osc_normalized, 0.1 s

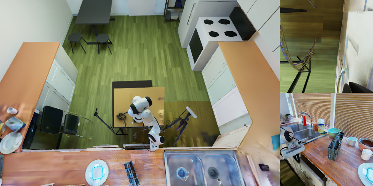R 343 92 -28, -7 -41 -91, 100 -4 -6, 0. Camera 576 -22 1701, -48 3 -88, 7 100 0

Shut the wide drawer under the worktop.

[0.025, -0.002, 0.000, -0.002, -0.008, 0.002, 1.00]
